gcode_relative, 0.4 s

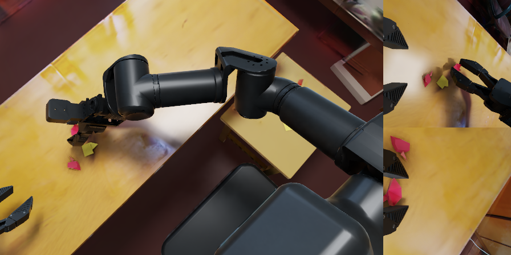R 576 147 48, 37 53 -76, 80 -60 -2, 46. L 505 344 113, 24 -66 -71, -94 -34 0, 56. Camera 198 21 904, 16 -16 -97, -69 -72 0

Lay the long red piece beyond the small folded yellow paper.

T1 G91 G1 X3.4 Y8.6 Z-19.5 A-0.1 B-0.3 C1.3 S32.0
T2 G91 G1 X0.0 Y0.0 Z0.0 A0.0 B0.0 C0.0 S57.4
